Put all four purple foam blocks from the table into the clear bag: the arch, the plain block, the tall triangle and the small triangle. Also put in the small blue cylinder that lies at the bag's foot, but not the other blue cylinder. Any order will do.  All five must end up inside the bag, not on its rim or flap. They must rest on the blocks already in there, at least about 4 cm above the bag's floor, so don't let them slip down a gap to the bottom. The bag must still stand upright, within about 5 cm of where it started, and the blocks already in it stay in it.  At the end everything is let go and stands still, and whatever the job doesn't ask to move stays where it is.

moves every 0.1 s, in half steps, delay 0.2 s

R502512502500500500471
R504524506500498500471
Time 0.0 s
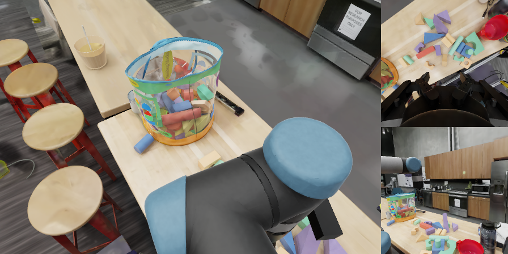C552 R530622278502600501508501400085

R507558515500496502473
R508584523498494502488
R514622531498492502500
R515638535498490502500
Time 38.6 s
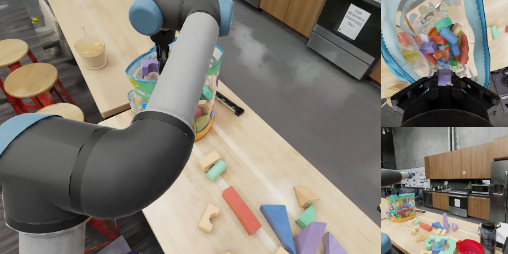C552 R476632413488599505516507402030

R492598501
R494576502
R498544500
R498532500
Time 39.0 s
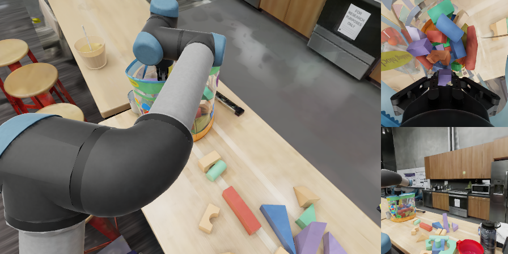C552 R475651413488599505516507402030

R500514500
R500508500
hold
hold
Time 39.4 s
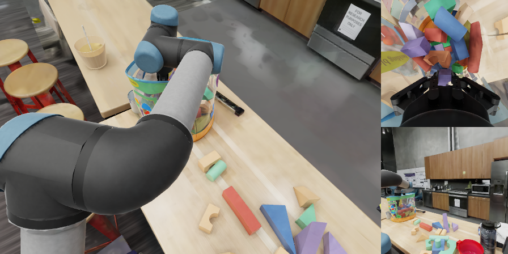C552 R474656413488599505516507402030

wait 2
R500500500500500500527
R500500500500500500527
R500498500500500500527
R500498500500500500519
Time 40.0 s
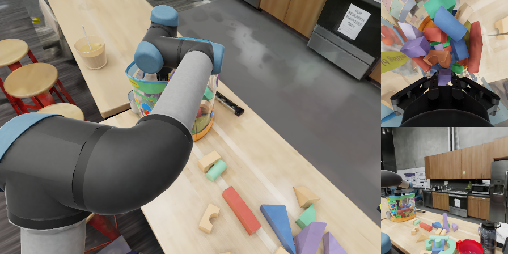C552 R474657413488599505516507402033

R502486500500500500507
R502472500
R504432498
R508398497
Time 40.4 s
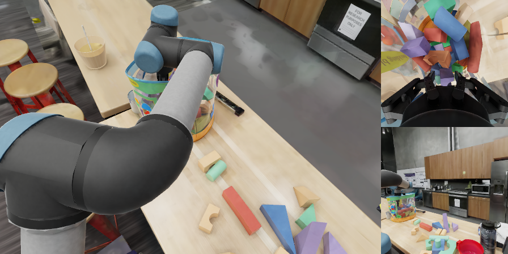C552 R474656413488599505516507401056

R512352497
R516334495
R530332480
R541346465
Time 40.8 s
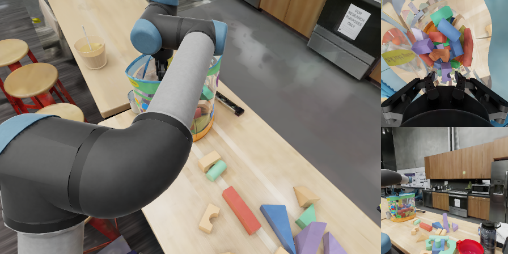C552 R475639412487599504516506402057

R563382436508490499500
R574410419516478495500
R594452391525468494500
R603474377527468492500
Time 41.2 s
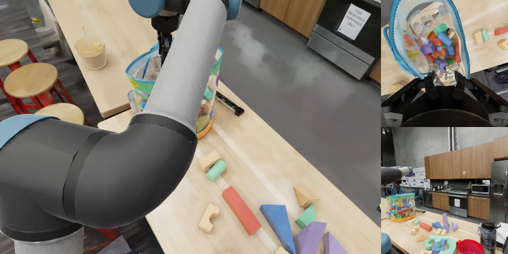C552 R481616406488599506520508402057

R610494366525468490500
R608498366525468488500
R608504366523470488500
R608508366523470488500
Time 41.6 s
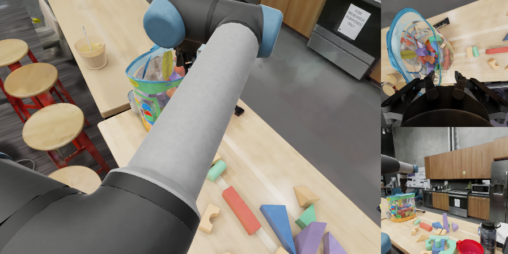C552 R498614384490598518540520411057

R606516367521472488500
R604522367521472488500
R602532367521472486500
R600536367523470484500
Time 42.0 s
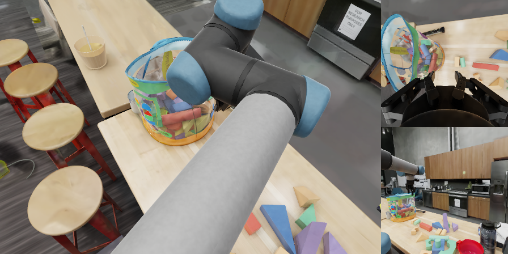C552 R517618361492596529558528423057

R598546369524468480500
R596550371524468480500
R594558373522470478500
R591560374522470480500
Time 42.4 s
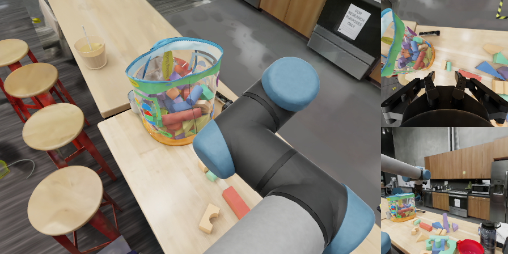C552 R534626337495592540574530440057

R591566374522472478500
R591566374520472477500
R590566372520474475500
R589566374520474475500
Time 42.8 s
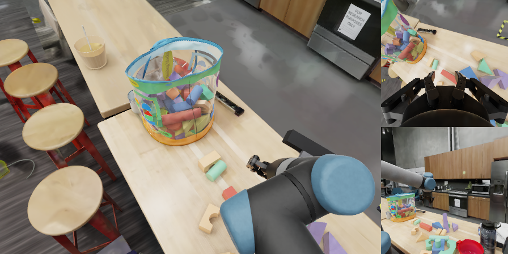C552 R550638315497586551587527459057

R590568372520476475500
R592570372518476475500
R589572376520472469500
R589576382525466462500
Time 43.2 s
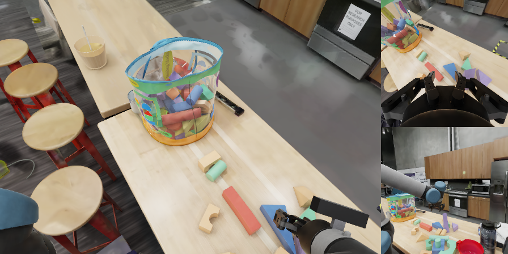C552 R565651293500579561596517477057

R574580415518476473500
R562580444509490487500
R537564485
R522544500
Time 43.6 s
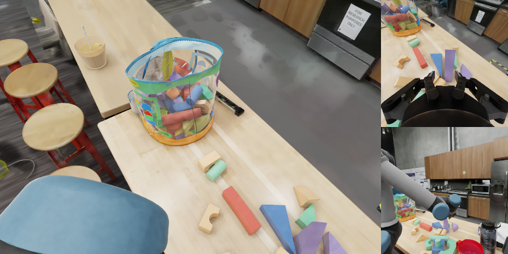C552 R579665275502571570600501496057

R508518507
R504506504
hold
hold
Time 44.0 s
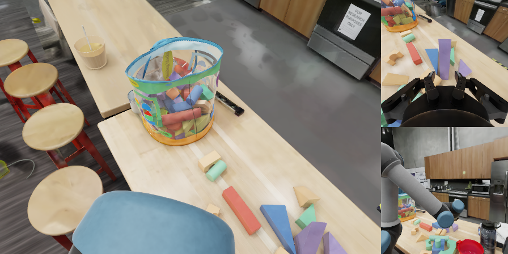C552 R583673275503571570600501495057

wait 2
R501496512500502498510
R500492526500504498510
R500504550500506498509
R501514564502506500500
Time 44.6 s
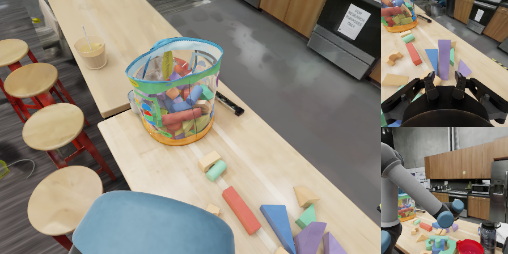C552 R583672276504571570600500494062

R501530562
R502532548
R501538536
R501536536
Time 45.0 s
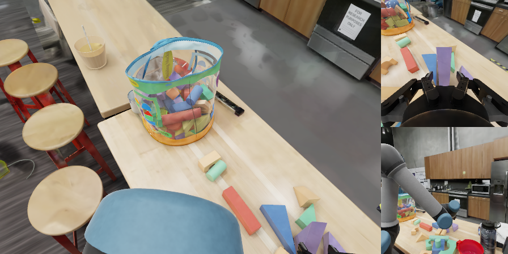C552 R584675286506570571600500491066

R500532532
R500528530
R499518516
R499508508
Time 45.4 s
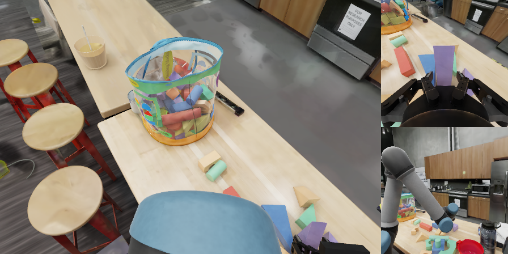C552 R584681292506570571600500491066

hold
hold
hold
R500500500498500500460
R500498500498500500460
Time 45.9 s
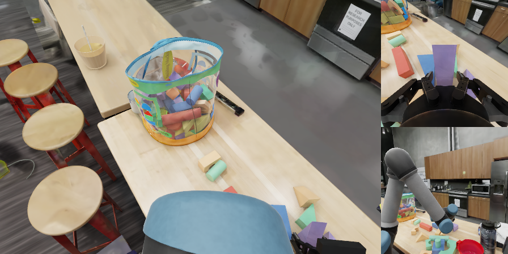C552 R584683293506570571600500491066

R500498500500500500460
R500496500500500498460
R500486500500500498466
R500474498500500500470
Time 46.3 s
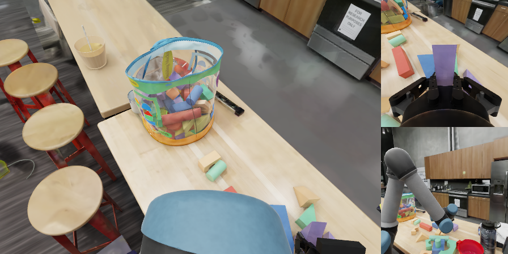C552 R584683294506571571600500491032

R498438504500500500470
R495410510500500500470
R478394528496494494490
R462398547493486487490
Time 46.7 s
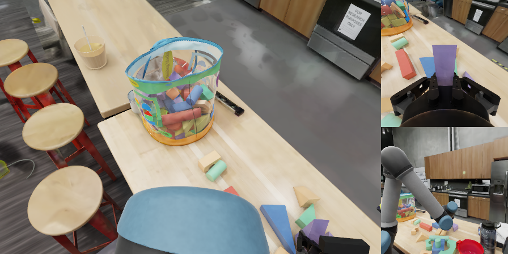C552 R584676294506571571600500491030

R438410580488474479490
R425416599484468473490
R413424614482462471490
R411422614482462471490
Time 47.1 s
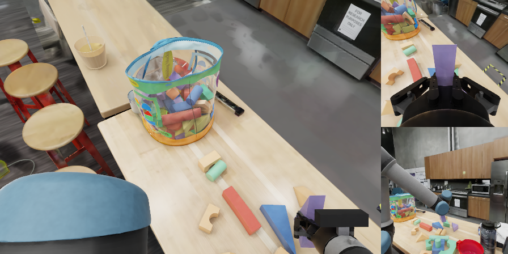C552 R576659304505574567600492502030

R411424614482462475490
R411422614482462475490
R411424614484462477490
R411424614484460477490
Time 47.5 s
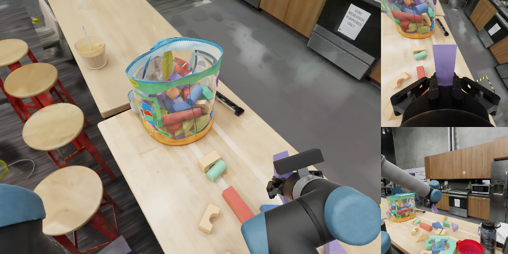C552 R561645324503580560594476526030

R409424614484460477490
R409424614484458479490
R409426614485458481490
R411428614483458481490
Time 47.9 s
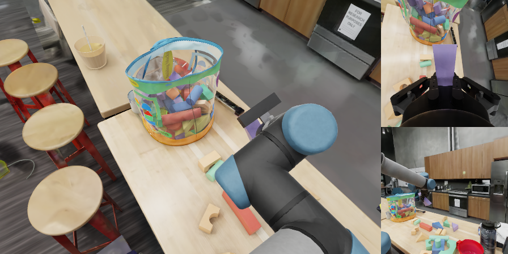C552 R545632344502586552580468551030

R411430614483456481490
R411430614483454481490
R409436616481446483490
R407442618479440480490
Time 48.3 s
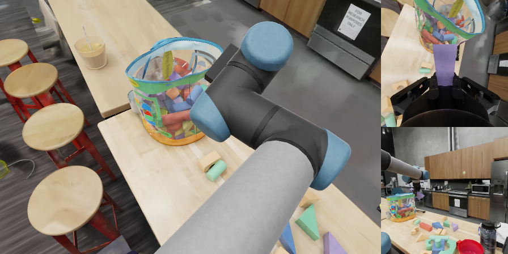C552 R529618364500590543559465573030

R405452621481448485490
R405458623487460489490
R402474627488466493490
R400484629488462493490
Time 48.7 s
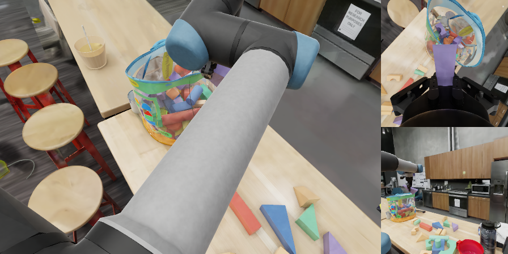C552 R513607386498595532528469591030

R401508623485452491490
R403522617481444491490
R422548584476460494490
R438562558476480500490
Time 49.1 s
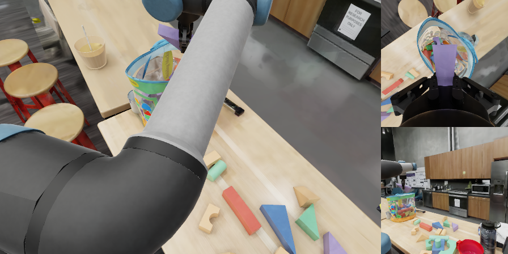C552 R495604408495597524503476597030

R464564521480498503490
R479552507484498501490
R494530498490500499490
R496516500
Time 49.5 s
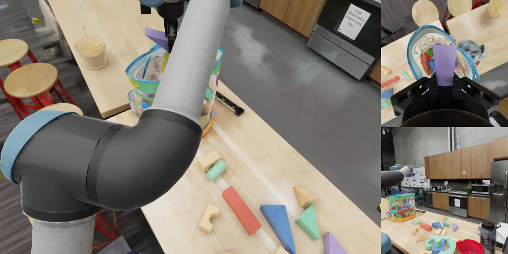C552 R485613417494599511489489599030

R498506502
R498508500
R498506500
R498506500
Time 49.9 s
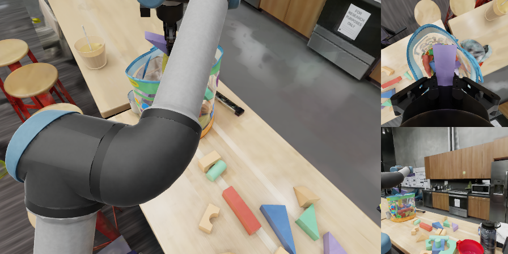C552 R485615417494600508489492599030

hold
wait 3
R500514498494500502490
R498524494488500501490
R495556484472500502490
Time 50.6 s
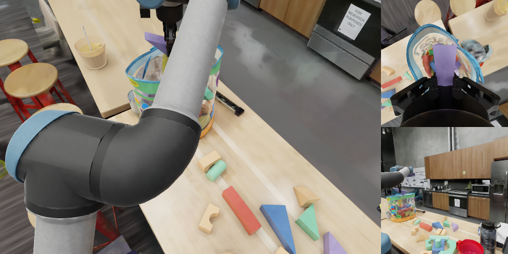C552 R485615417494600507489492599030

R494576473462500503490
R493610465454502505490
R491626461456502505490
R489620465472500502490
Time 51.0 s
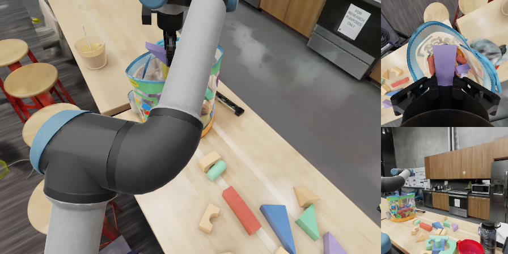C552 R484626414492599489489510599030

R490602471488500501490
R493566481
R495540488
R496518494
